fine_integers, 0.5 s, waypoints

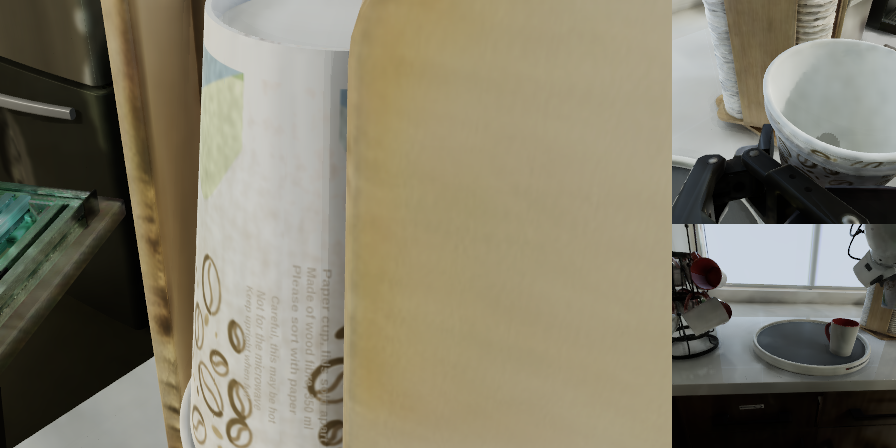R 496 -116 249, 23 -87 -43, -97 -26 1, 80. Camera 600 -618 483, -17 83 -53, 98 20 0
49570,-11582,24855,17602,-13377,10984,7959

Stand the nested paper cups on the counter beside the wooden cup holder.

45687,-17133,20418,18867,-12647,11577,7931
